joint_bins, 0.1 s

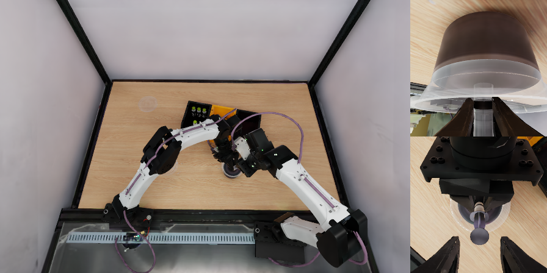R joints 35 71 57 -53 -6 -14, 220 -130 156, 27 31 -91, 77 -64 1, 36. L joints -46 135 110 -62 38 -95, 243 -104 61, -42 -45 -79, 73 -68 0, 15. Camera -133 -22 968, 49 5 -87, 11 -99 0

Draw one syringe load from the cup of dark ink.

126 120 128 120 127 126 99 128 128 128 128 128 128 0
